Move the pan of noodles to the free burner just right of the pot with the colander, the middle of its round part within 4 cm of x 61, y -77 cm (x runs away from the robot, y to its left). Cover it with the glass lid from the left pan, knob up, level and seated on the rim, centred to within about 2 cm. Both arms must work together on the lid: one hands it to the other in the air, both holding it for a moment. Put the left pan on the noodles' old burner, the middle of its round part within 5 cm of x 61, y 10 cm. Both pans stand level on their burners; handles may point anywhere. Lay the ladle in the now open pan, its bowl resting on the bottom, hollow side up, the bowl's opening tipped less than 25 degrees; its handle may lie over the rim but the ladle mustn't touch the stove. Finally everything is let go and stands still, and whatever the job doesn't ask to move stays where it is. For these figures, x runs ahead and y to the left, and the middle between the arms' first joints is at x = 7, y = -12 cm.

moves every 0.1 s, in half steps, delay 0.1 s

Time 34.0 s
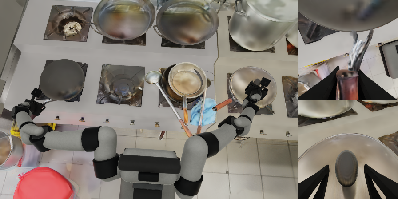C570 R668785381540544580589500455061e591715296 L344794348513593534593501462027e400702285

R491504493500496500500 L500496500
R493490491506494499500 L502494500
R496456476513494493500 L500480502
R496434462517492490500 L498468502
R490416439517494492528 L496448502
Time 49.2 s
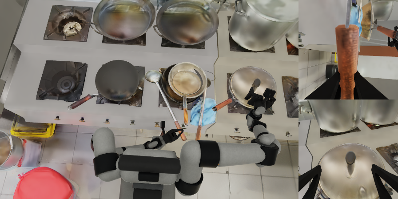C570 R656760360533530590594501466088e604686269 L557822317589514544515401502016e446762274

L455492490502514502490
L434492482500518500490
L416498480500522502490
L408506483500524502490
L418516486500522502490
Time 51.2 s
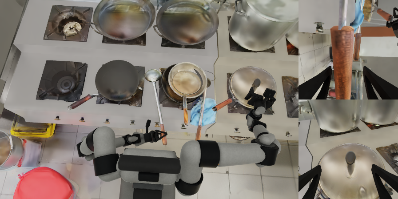C570 R656760360533530590594501466088e604686269 L531826311597514519515401497056e429752279

L500500500503478492500
L500496502505470487500
L502494498504462484500
L500494498504456480500
L500494498502460482500
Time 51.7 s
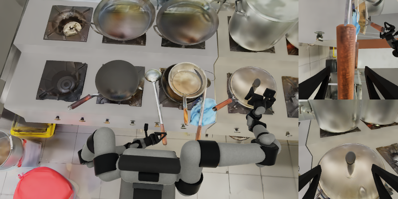C570 R656760360533530590594501466088e604686269 L530826311591505541508400495059e430756272

L504494498500464484500
L500496502501474488500
L498498504501482492500
L496500504502490496500
L497500506502494500500
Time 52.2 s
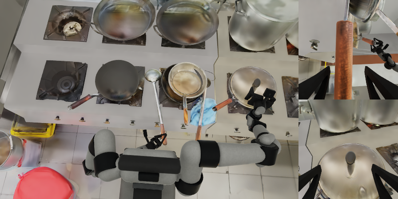C570 R656760360533530590594501466088e604686269 L531825311580495560498400495059e435761262

L496500504
L496500504
L498500504
L498500504
hold
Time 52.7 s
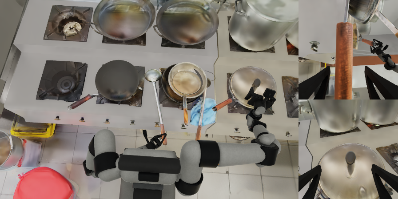C570 R656760360533530590594501466088e604686269 L530825311579495561498400494059e435761261

hold
hold
L507502505
L515504511
L521502514
L523500512
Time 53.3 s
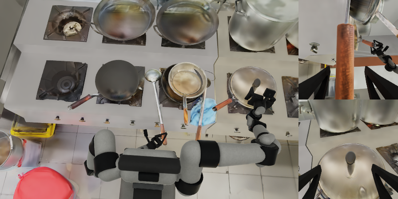C570 R656760360533530590594501466088e604686269 L532825313578494562498400494059e437762261

L515502507500500500460
L508502501500502500460
L504502498500502500460
L502500496500504500476
L504498498500502500486
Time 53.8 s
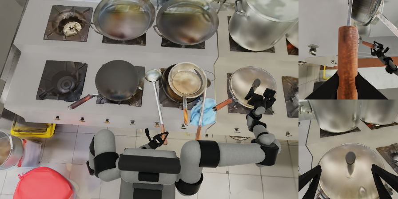C570 R656760360533530590594501466088e604686269 L534826314578494563498400494016e438763262

L504498496498502500486
L504498498500502500486
L502488498502504502490
L498478498504502502490
L488450505512504503490
L483428510518506504490
L478420518522508504490
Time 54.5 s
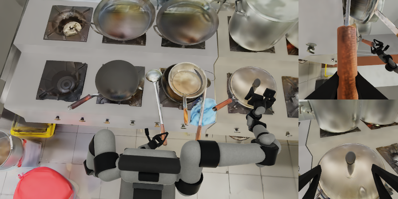C570 R656760360533530590594501466088e604686269 L533819313581495559500400491016e434760263

L472422523523508506490
L478442518519506506490
L485456513514504503490
L493476511508502501490
L499484508
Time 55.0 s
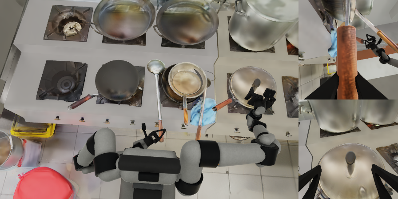C570 R656760360533530590594501466088e604686269 L528809315584492554504402480016e425754266

L503486506
L502486504
L503486506
L503486506
L501490506
L500492504
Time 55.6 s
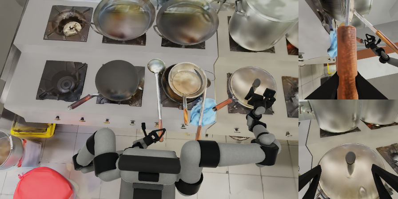C570 R656760360533530590594501466088e604686269 L528808316584491553503402479016e424754267

L500496502
L500496502
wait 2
L494490505502504502490
L489482507504508504490
L474472519511520511490
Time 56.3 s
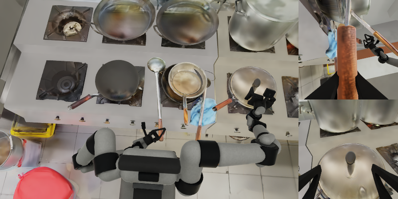C570 R656760360533530590594501466088e604686269 L528805317585490552503403477016e423752268

L460474524512528517490
L443476535514534525490
L433480540517538527490
L424486541517540531490
L418490546517538531490
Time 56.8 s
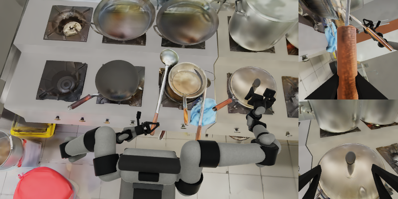C570 R656760360533530590594501466088e604686269 L515799323598502522510408462016e412734280

L408490547519532532490
L398490544519528536490
L381482537520518540490
L375470534522512542490
L370456528522504544490
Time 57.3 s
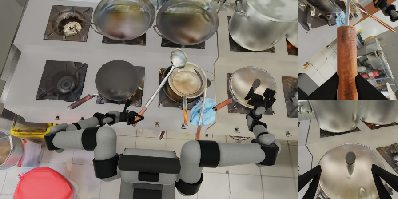C570 R656760360533530590594501466088e604686269 L490793332595531502526423442016e404712284

L367454520522498546490
L361454521520494546490
L358454523520492544490
L358454531520494542490
L361454537520498542490
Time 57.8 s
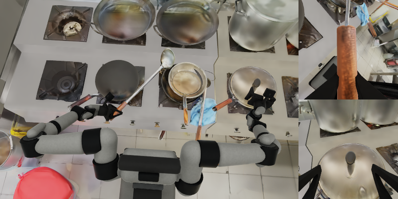C570 R656760360533530590594501466088e604686269 L461782336580559509548446431016e399687277

L364460547520504540490
L365462557522510538490
L366470567521516534490
L366478569521518534490
L373482576525522532490
